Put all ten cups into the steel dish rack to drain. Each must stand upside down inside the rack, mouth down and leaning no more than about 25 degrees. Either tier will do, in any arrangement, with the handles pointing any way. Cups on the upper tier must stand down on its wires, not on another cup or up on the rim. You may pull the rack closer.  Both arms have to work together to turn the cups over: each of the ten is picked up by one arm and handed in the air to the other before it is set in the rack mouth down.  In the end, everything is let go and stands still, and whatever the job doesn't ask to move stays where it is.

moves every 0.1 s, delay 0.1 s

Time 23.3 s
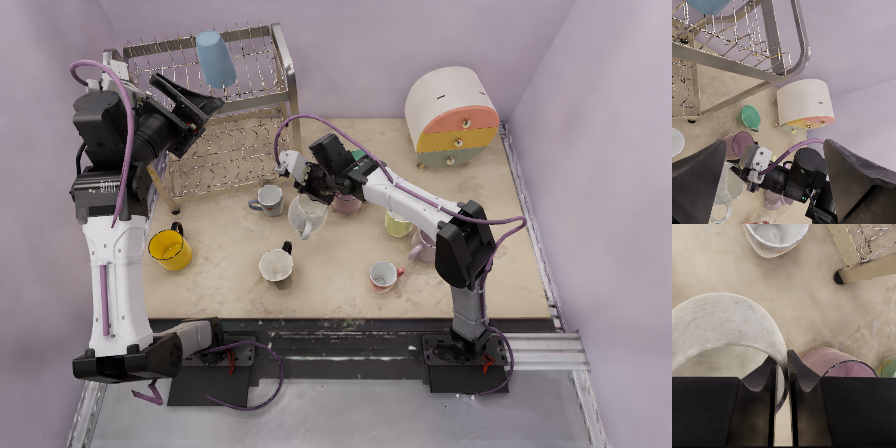C561 R484697383437569535533483593007 L443625375529524593555417504069

R493410509505523555494 L527545445473505458500
R494403509506524558494 L526545448474504460500
R497400509507525559494 L526545451475504461500
R500402509508526558494 L524539464479503466500
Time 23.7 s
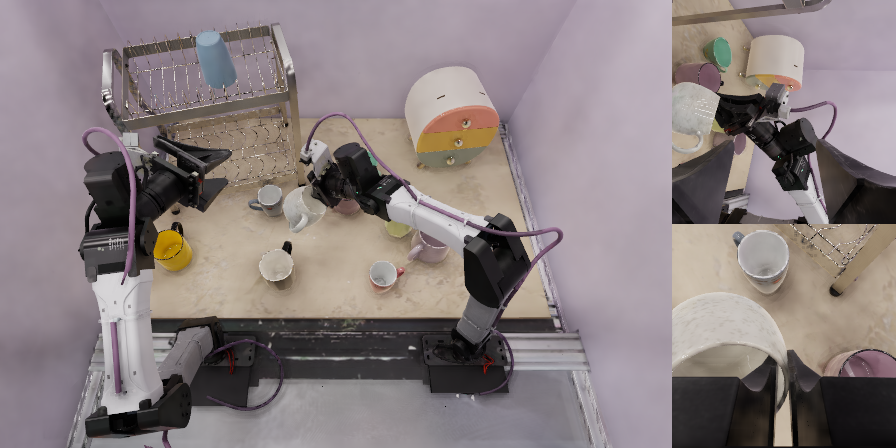C561 R486687381426545550557503582007 L450639356541530586521405523068

R504405508508527558494 L522533476482502471500
R504412506507524553494 L520523491487502479500
R504417503508521549494 L519519505490503486500
R501428501508515538494 L514511508494503493500
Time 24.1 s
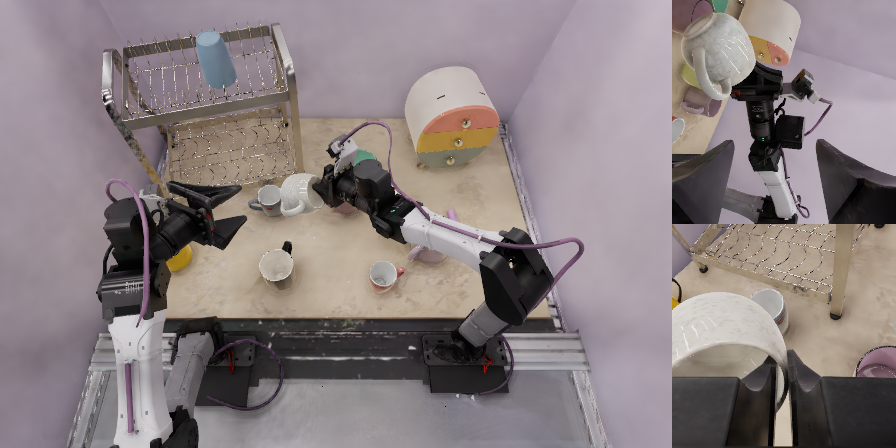C561 R487679382429521567571527566007 L457649347550531581499407536068

R501438499508511530494 L507506509497502497500
R502443501508508523494 L502501508
R503446502509506519494 L501501508
R503446503510504517494 L501501507
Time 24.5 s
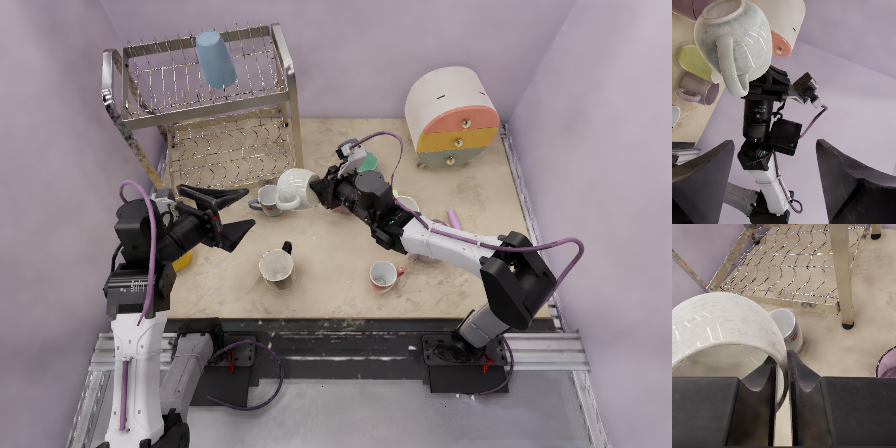C561 R487677381433515573572536559007 L458650347552532580497408539068

R503446503510503516494 L501501508
R502447502510502516494 L502501507
R502447502511502516494 L502501507
R501450502511502515494 L501501507
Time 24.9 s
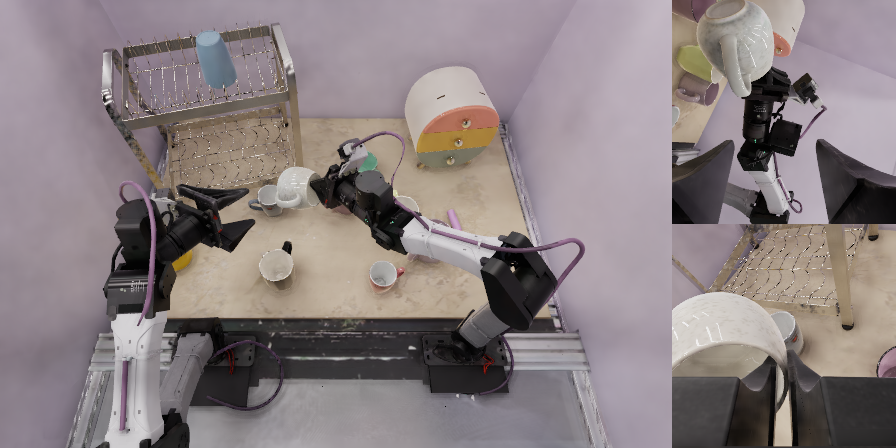C561 R487676381433513573572537559007 L458650347552531580497408538068

R500458502509501512494 L501502506
R499472502507501509494 L501502504
R498484503504500505494
R498492503503500502494
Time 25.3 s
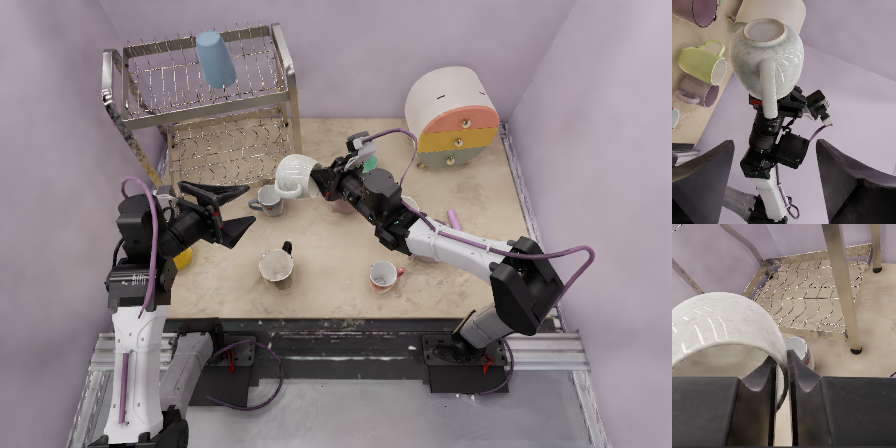C561 R488665381434500575569541560007 L458651349552532579497408539068

R498497502
R498500501
R498501502
R499502502
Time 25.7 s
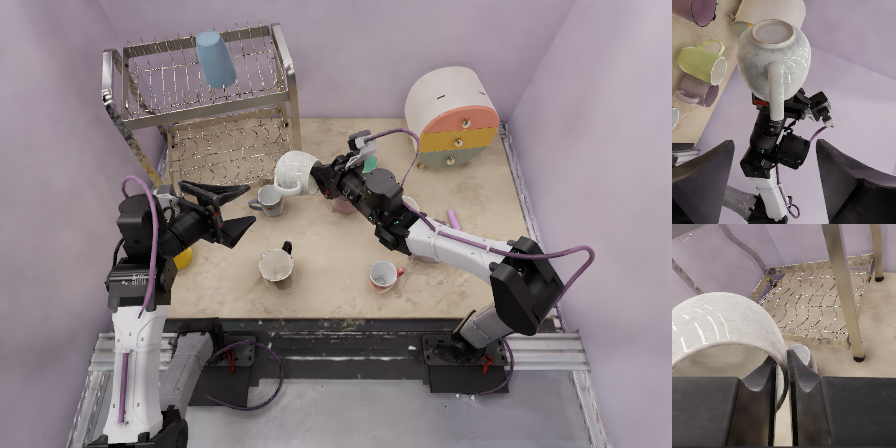C561 R488663381434498575568541561007 L458651349552532579497408539068

R499502502
R499504501
R498505500
R498506500
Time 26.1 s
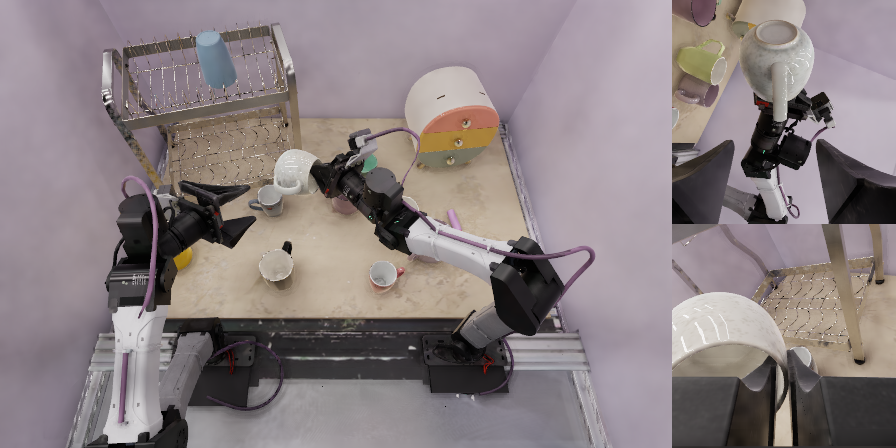C561 R488662381434497575568541561007 L458651349552532579497408539068

R499505500
R499505501
R499504500
R500504500
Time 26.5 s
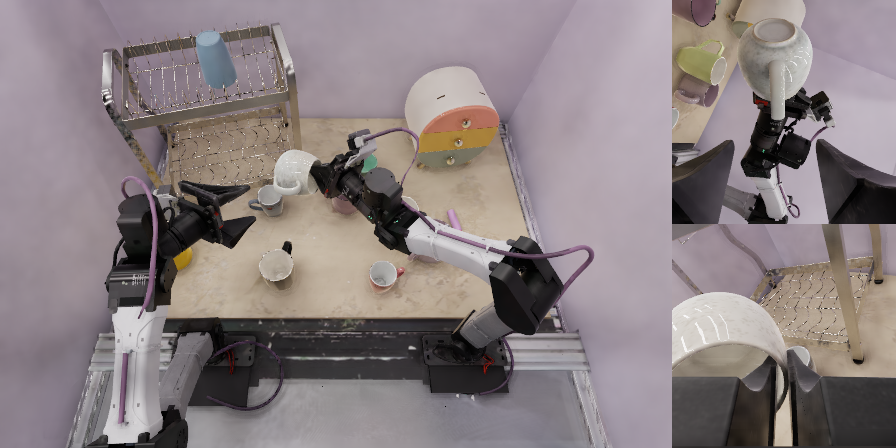C561 R487663382434498575568540561007 L458650349552532579497408539068

R500503500
R501502500
R500502500
R500502500 L502498508501496501500
R500502500 L503495517502492502500
L514497529501491502500
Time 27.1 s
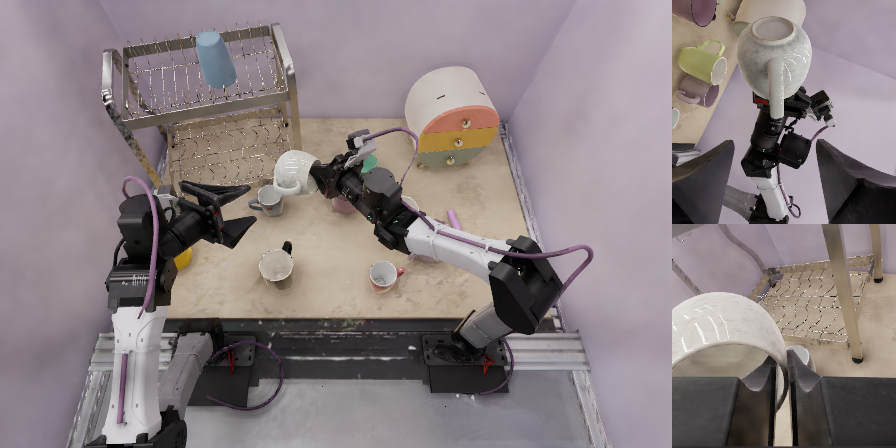C561 R487664382434498575568540561007 L460650349552532579498408538068

L519500541501490502500
L523505547500491502500
L521507548500492501500
L513508538500493501500
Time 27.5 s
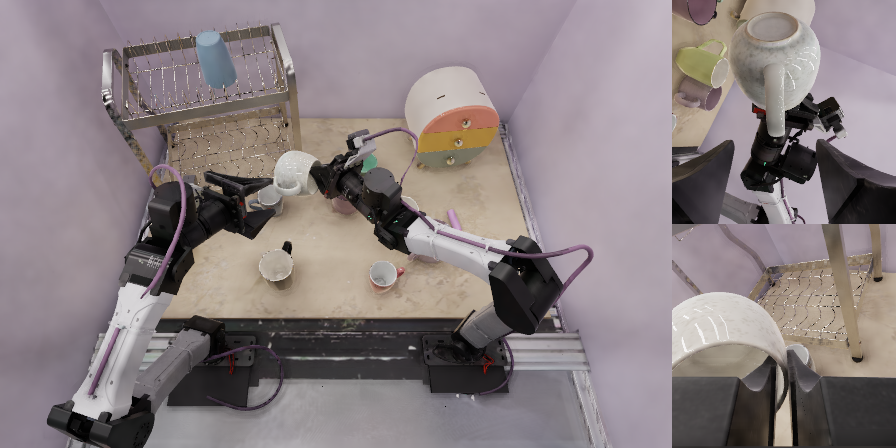C561 R487664382434499575568540561007 L470654358551537577502409542068

L508509528500495501500
L503504517500496500500
L500498509502497499500
L498495506502497499500
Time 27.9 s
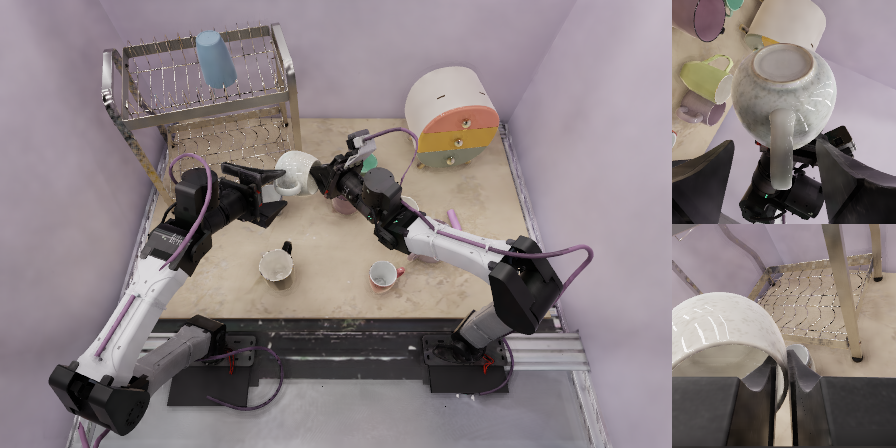C561 R487664382434499575568540561007 L472659364549540577502411545068

L498496505502497499500
L498497505502497500500
L498497504
L499498504
